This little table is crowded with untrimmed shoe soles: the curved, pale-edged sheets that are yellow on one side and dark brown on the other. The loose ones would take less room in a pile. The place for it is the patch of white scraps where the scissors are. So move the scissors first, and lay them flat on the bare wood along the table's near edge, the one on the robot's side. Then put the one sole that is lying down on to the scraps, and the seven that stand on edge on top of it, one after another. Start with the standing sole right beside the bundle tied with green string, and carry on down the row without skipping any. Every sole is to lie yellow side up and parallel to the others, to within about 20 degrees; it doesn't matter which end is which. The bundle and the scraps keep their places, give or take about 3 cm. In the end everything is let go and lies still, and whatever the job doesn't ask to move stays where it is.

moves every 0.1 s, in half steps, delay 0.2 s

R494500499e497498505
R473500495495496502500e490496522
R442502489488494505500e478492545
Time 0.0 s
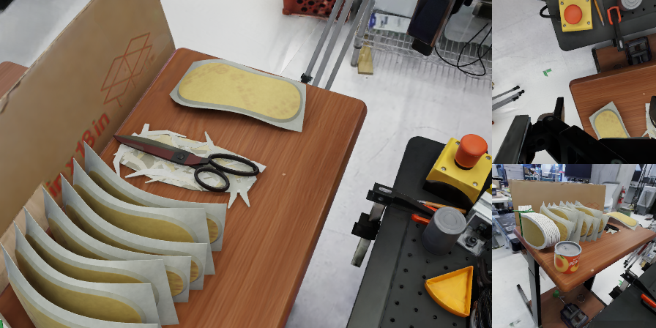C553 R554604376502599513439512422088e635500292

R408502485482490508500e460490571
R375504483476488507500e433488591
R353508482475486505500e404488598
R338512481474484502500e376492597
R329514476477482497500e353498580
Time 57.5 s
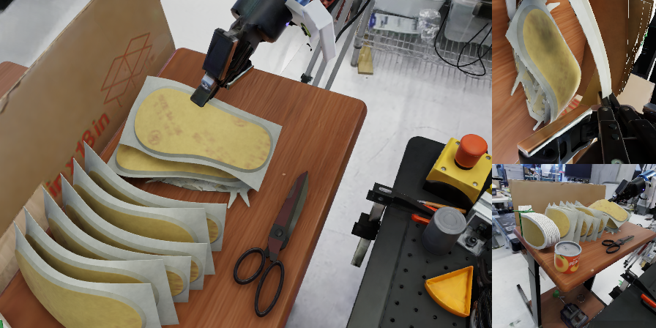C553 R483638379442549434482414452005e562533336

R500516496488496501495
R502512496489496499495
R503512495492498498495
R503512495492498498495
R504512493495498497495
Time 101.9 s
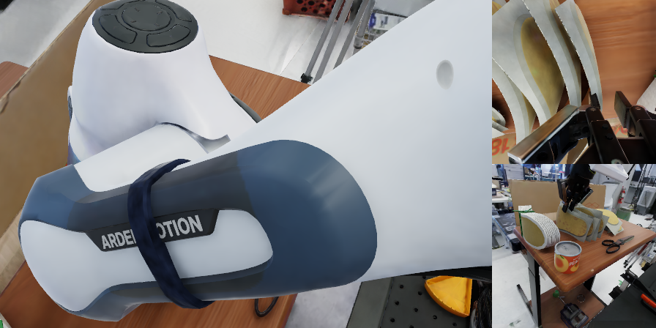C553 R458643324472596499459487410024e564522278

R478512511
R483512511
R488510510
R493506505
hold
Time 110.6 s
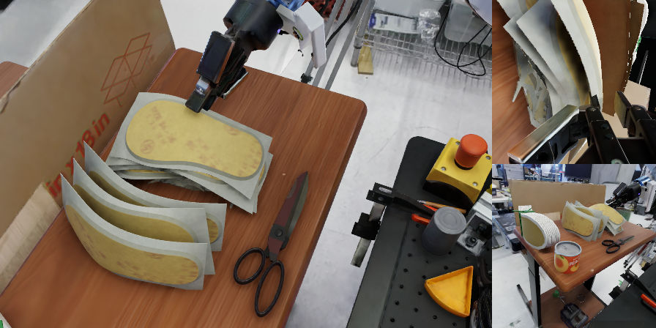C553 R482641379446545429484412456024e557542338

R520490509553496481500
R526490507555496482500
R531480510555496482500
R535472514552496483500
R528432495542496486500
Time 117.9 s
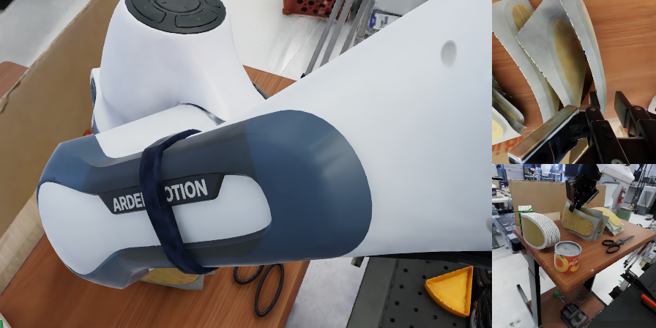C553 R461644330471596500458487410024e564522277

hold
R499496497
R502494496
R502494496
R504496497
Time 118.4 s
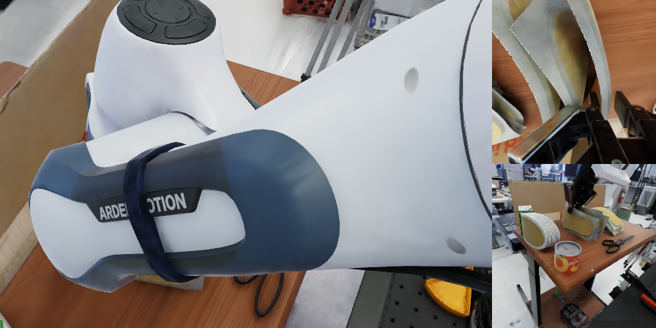C553 R460646331471596501457488410024e562524277

R504496497
R504496497
R504496497
R504496497
R504496497
R504496497
R505498498
R505500498
R507502499
R507502499
R504502500
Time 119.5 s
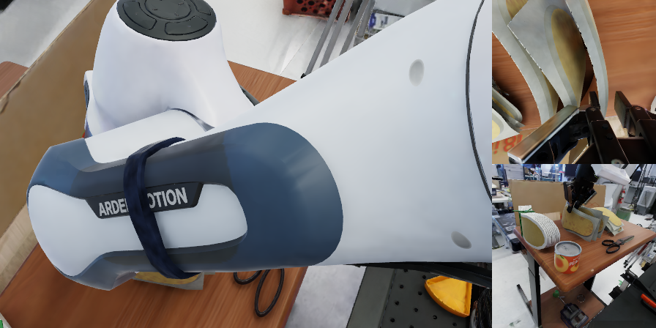C553 R459645331470595501458488410024e563524277

hold
hold
hold
R501498498500498500476
R501498498500498500476
R501496498495498502480
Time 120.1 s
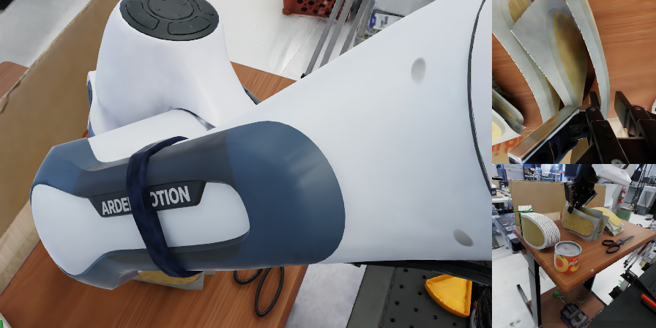C553 R460645331470596501457488410022e563524277

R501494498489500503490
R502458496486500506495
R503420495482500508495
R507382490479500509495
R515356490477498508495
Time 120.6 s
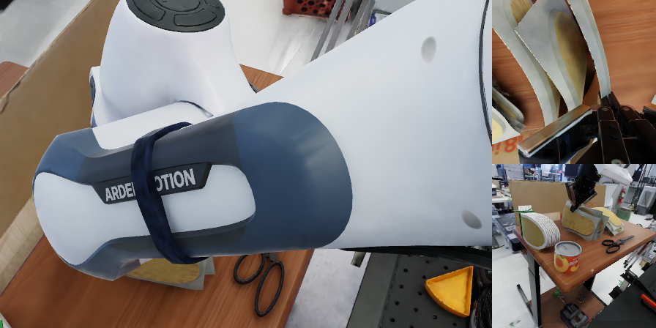C553 R460643331469595499458485411005e565522279

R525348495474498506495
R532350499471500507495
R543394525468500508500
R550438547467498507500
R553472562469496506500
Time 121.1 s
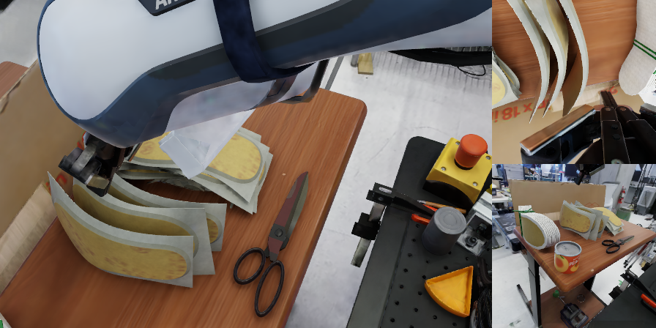C553 R461618333462592488461472412000e577510287

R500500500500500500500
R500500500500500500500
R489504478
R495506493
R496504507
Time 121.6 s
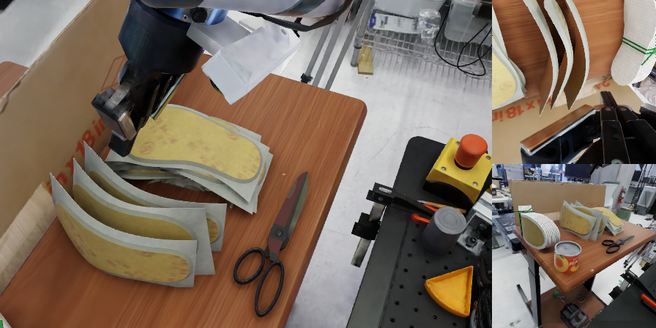C553 R466612339459588477464461415000e584506296

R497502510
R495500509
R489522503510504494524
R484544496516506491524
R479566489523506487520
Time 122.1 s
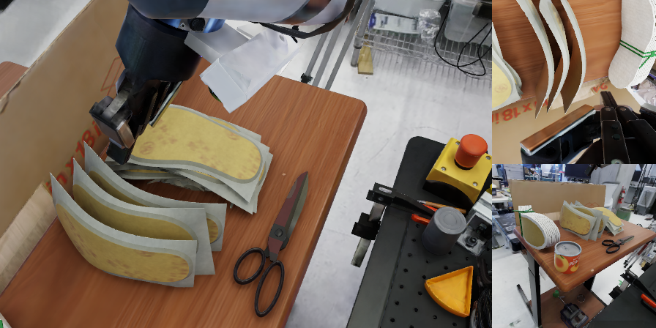C553 R466612338459588477464462415002e583506295

R475582482526504485511
R481568490521504486500
R480562496520504488500
R477552501519504490500
R475544500518504492500
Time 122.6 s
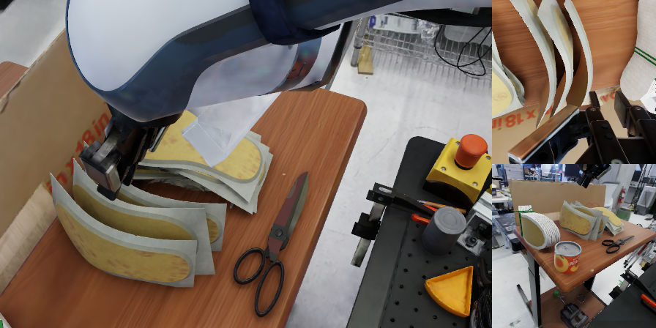C553 R464622334464592487461472412024e578509289

R477532501515504492500
R477530501514504494500
R477526501513502493500
R478526502512502495500
R478524502512502495500
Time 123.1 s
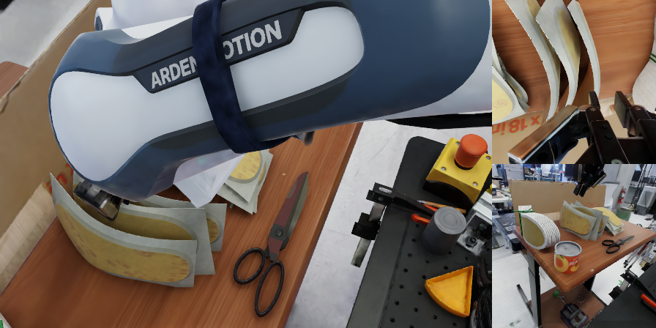C553 R463629332468594494460481411024e573513284

R480524503512504495500
R479522500512504495500
R479522500510504494500
R480518503509502496500
R484512505506502497500
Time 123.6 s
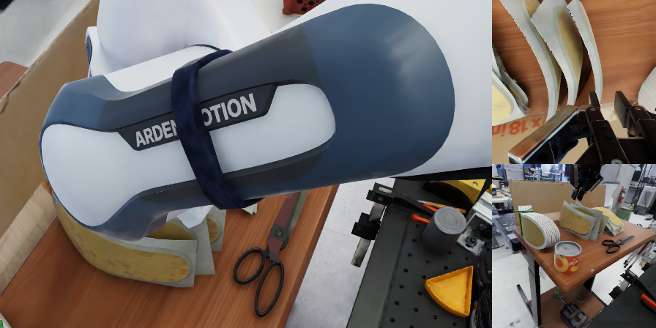C553 R462633332470595499459486410024e570516281

R485508508
R486504506
R486504506
R486504506
R488504505
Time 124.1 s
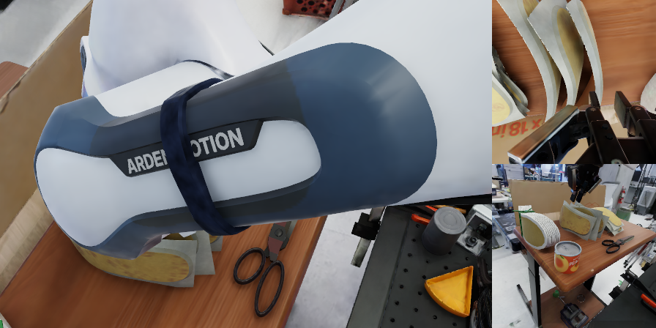C553 R461634331471596500459488410024e569517280

R493504505
R495504504
hold
hold
hold
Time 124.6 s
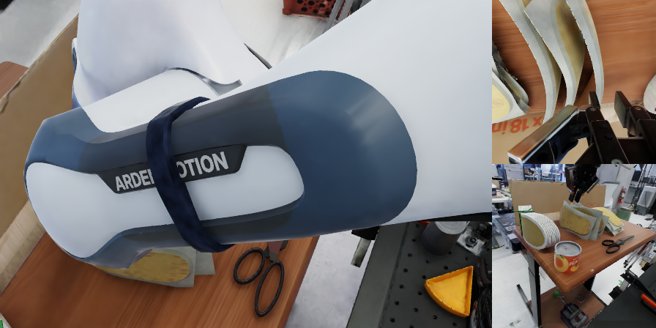C553 R459635332471596503458490410024e567519279

R503498495
R504498493
R504498493
R503498495
R502498496
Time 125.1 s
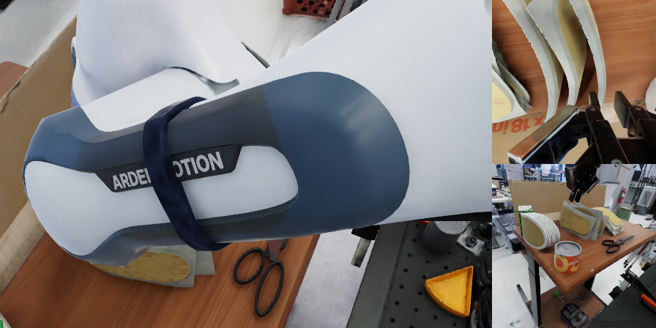C553 R459635333471596503457490410024e567519279

R502496496
R502496496
R501496498
R501496498
hold
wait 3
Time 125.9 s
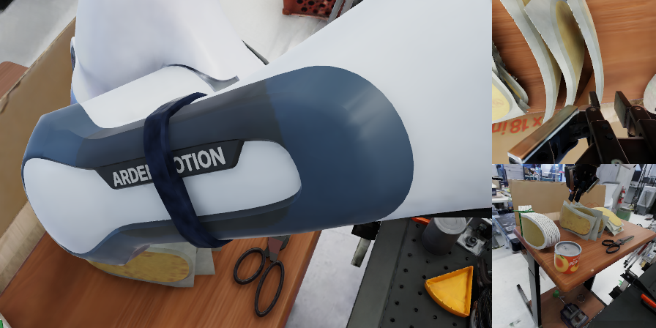C553 R459635332471596502458489410024e567519279

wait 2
R501516498499498502500
R500532496
R496540498
R492540502
R488536510503498506500
R486528513504498505500
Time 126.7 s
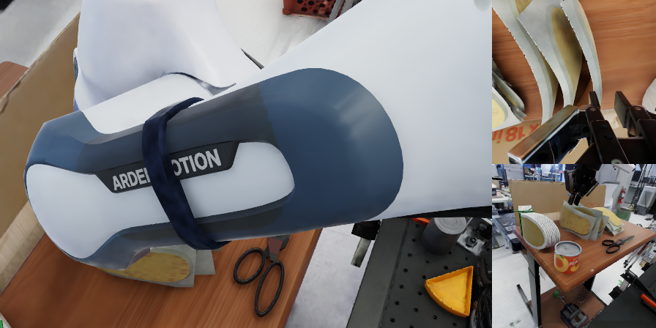C553 R460638330472596500458488410024e566519280

R485528515506498506500
R484526514506498506500
R480528512506500506500
R480530512507500504500
R477530513507500504500
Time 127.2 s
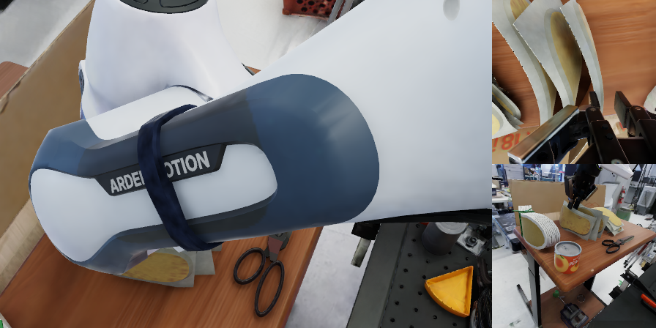C553 R460641330472596498459486410024e565520281

R478524515507500504500
R480520516506500506500
R482514517506500506500
R483512516506500506500
R484512514506500506500
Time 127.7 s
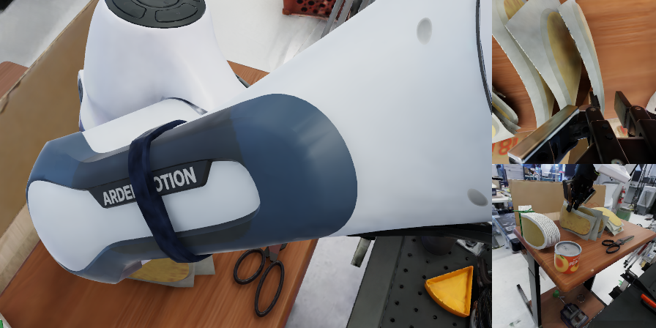C553 R459644330472596498459486410024e563522281

R484512514507500504500
R487512511505500503500
R491510509
R494506506
R496500503
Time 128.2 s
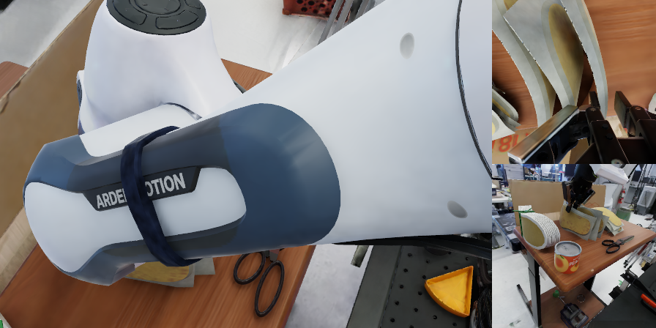C553 R458645331471596500459487410024e562523280

hold
R500494500
R503494499
R504496500
R504496500
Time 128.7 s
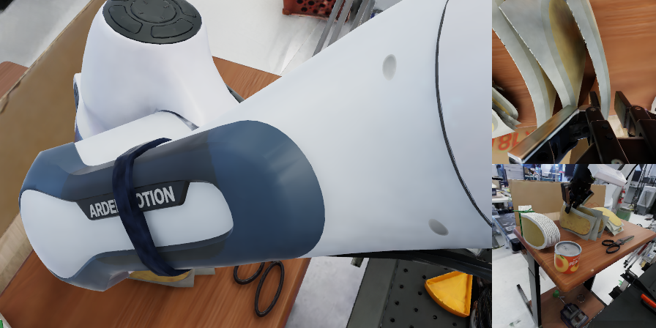C553 R457646332470595501459488409024e561525279

R504496500
R504496497
R504496497
R504496497
R504496497
R504498497
R504498497
R505500498
R505502498
R505502498
R505502498
R504500497
R504500497
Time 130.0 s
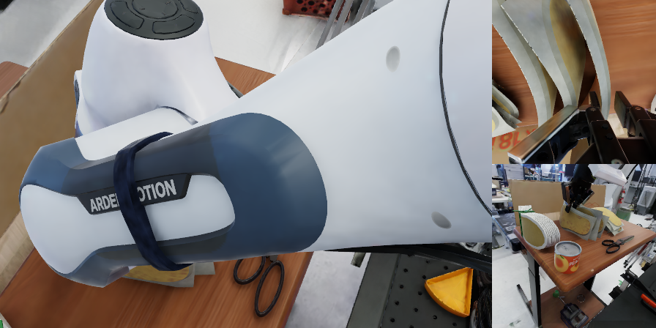C553 R457645332470595501459488410024e561524280

R502500496500498500476
R502500496500498500476
R501500498497498501480
R499498497495500502490
R499494497494500503495
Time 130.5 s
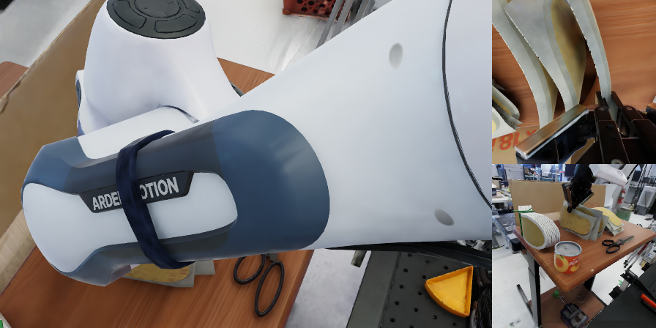C553 R457645332470595500459488410008e561524280

R499488497491500504495
R501452498487500507495
R502416496485500508495
R506380494482500508495
R513356493480498507495
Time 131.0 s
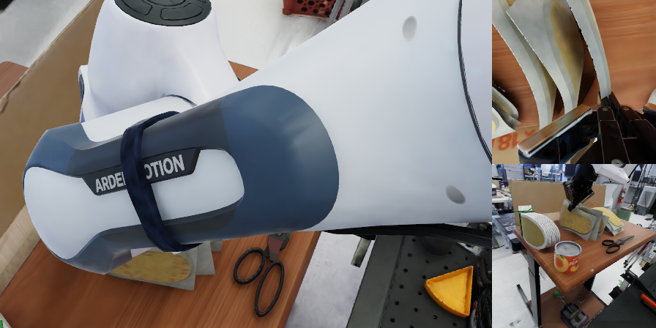C553 R458643331469595497459484410005e564522282

R524350502477500508495
R534354509475502509495
R544398533472500510495
R550440554470500509495
R552474569473498508495
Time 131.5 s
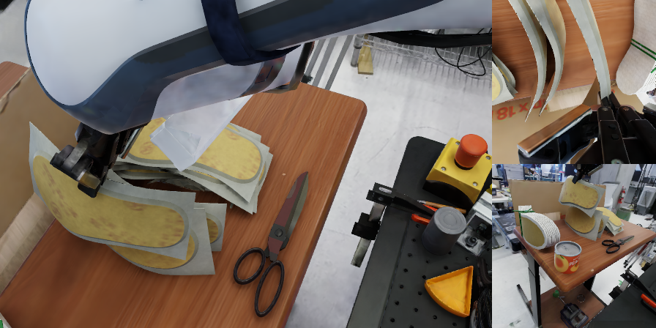C553 R459618333463592485463471412005e575511290

R546494579475498509495
R538500582476496510495
R532504581476496510495
R528504583478496511495
R522506587478496511495
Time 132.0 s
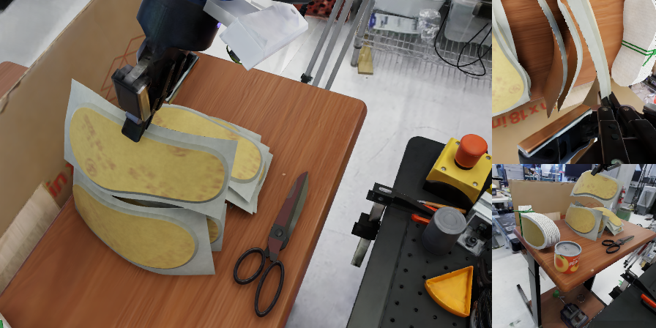C553 R471613347459585468466453418005e581507301

R517510591479498509495
R515516594480498507495
R513522598480496507495
R513526598481496506495
R509546593476496507495
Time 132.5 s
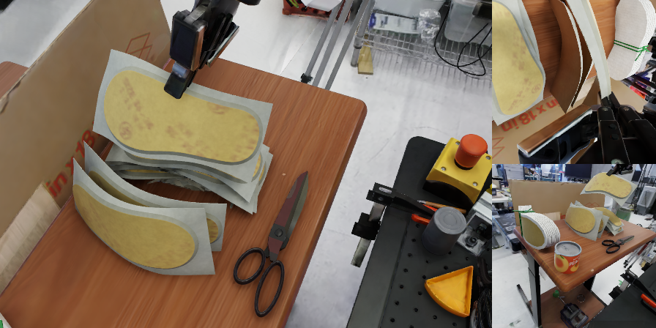C553 R480611361453575453473437427005e578509310

R505566589470496509495
R498570572474496506495
R489592555473496504495
R478600536473498504495
R472600523474498502495
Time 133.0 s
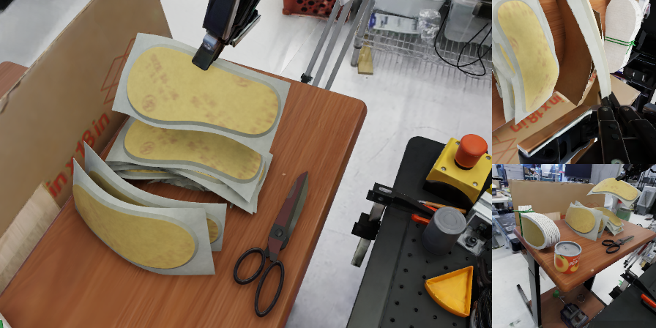C553 R486616374448560440481423440005e569518322

R474584518479498500495
R477574517484498500495
R478562515487498500495
R481554515488498501495
R483552516489498499495
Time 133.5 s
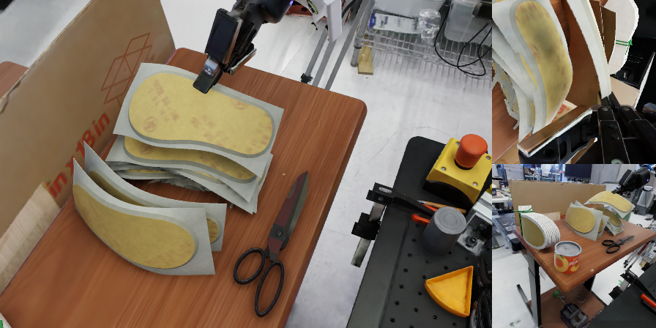C553 R485628376446549431484414451005e562530332

R485548515491500500495
R487548516492500498495
R488540514494500499495
R489540512
R489540512
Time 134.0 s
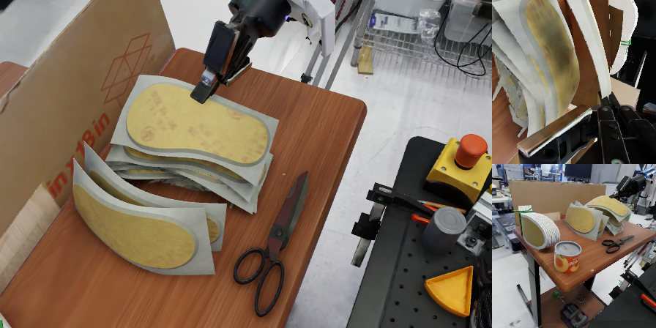C553 R484633376446545429486412455005e560535335

R489540512
R489536512
R491534513
R491530513
R491528513
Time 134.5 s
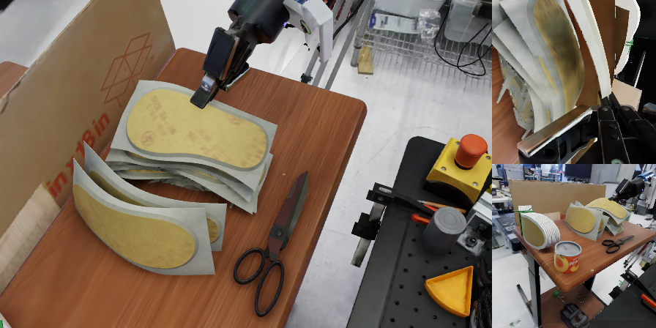C553 R483635376446544428487411456005e559537337

R492526511
R492526511
R493524510
R494518508
R495508504
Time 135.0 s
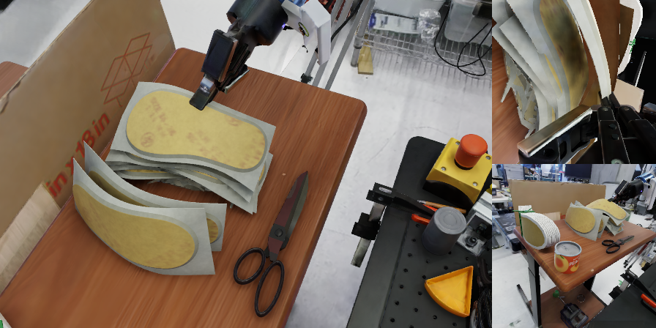C553 R483637377446544428487411456005e559539337

hold
R499496502
R500496500
hold
hold
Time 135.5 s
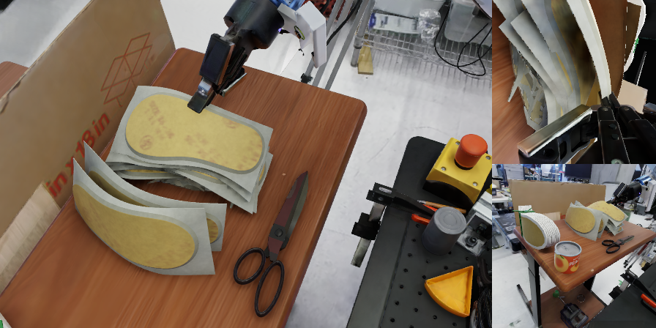C553 R482639378446543428486411457005e558541339

hold
hold
hold
hold
hold
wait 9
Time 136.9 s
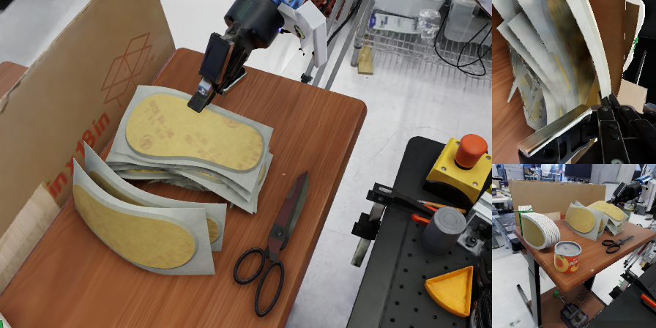C553 R482639378446543428486411457005e558541339

hold
R500502500501500498519
R500502500501498498519
R502502508514498494517
R506504514528498490508
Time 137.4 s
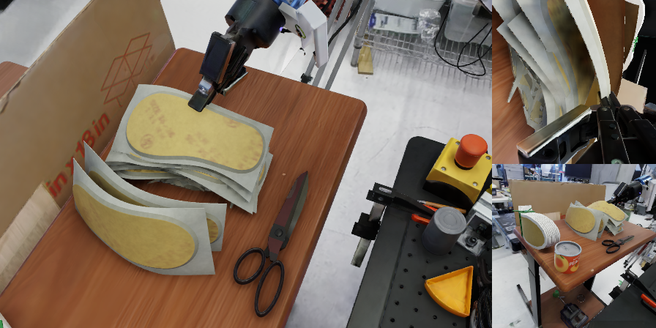C553 R482639378446543428485411457011e558540338

R507502520540498485500
R508500518547498484500
R511498517551498484500
R514500516551498484500
R517486518551498484500
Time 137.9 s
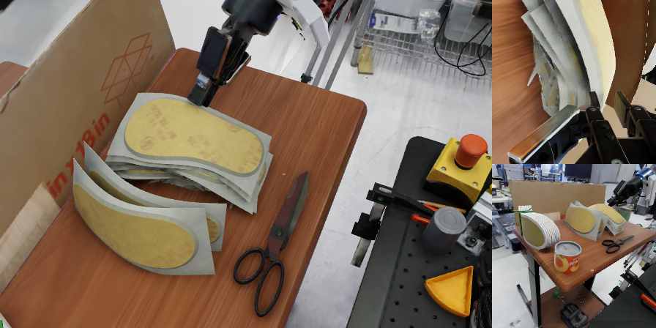C553 R482640382450561439478423440024e558535332

R520472522551498484500
R507436495541498488500
R492406464530500491500
R480420432522504493500
R474448413520506493500
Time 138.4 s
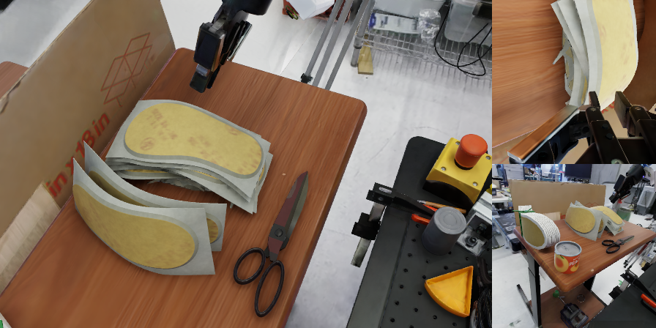C553 R483635386459583462471449419024e560526317

R474480404518508492500
R486498424513506493500
R486504429514506491500
R485504431515506492500
R479500425518508492500
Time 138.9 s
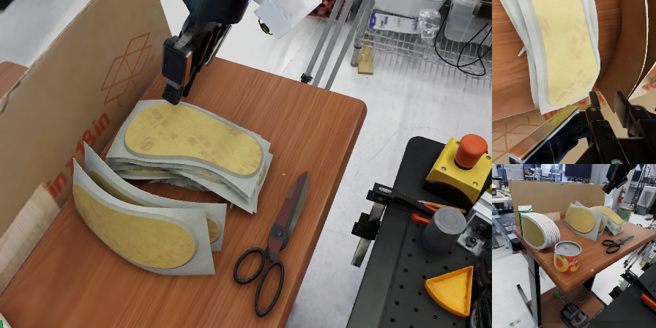C553 R477627371461589475467461414024e567516303

R480498435514506494500
R478496431515506492500
R478498431515506492500
R475498428518508492500
R478498439514506494500
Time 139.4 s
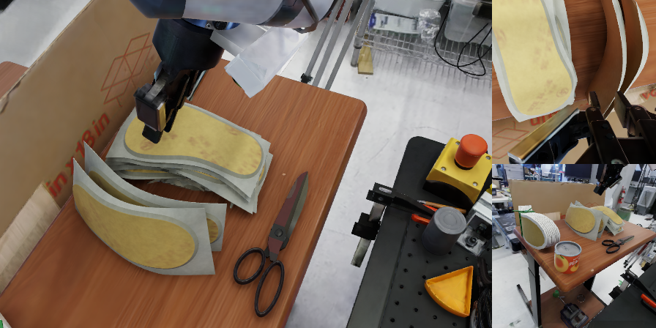C553 R472628357465593486462473412024e570514294

R481504447514506494500
R484510457512504495500
R487514468512504495500
R487516477510504494500
R490514490509502496500
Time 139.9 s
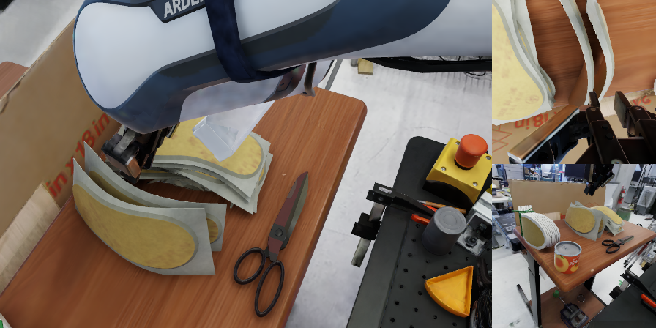C553 R468628344468594495458481411024e572513286

R488514496507502495500
R491516500506502497500
R489516499506502497500
R488518498506500497500
R487518495506500497500
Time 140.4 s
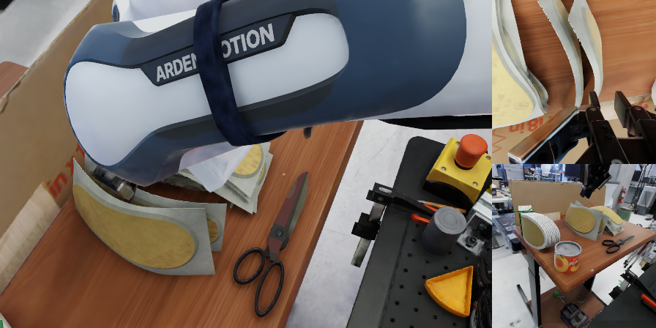C553 R467631340469595498457484411024e572514282

R486520492506500497500
R485518494
R485514499
R487510502
R486506504
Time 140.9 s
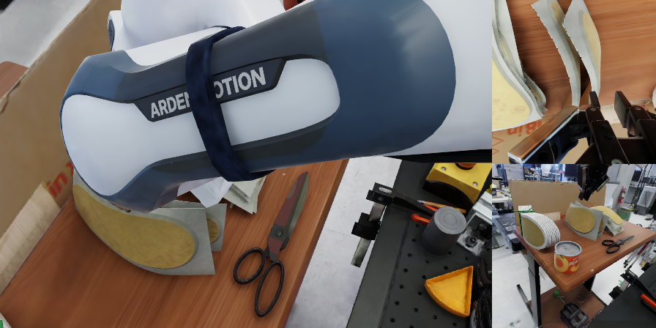C553 R466633338470595500457487411024e571516281

R486504504
R486504504
R486504504
R488504505
R491502504
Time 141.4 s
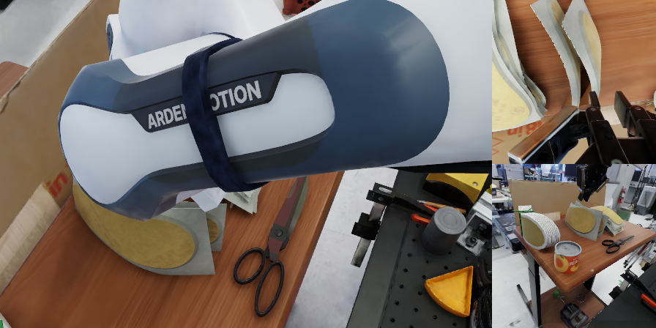C553 R466633338471596501457488411024e570516280

R495502504
hold
hold
hold
R500498496
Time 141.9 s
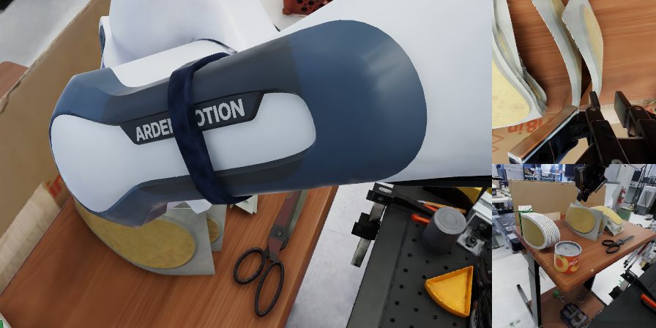C553 R464634338471596503456489411024e569518279

R501498494
R501498494
R503498495
R502498496
R502498496
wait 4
R497512501
R494526503
R495526504
R492532507
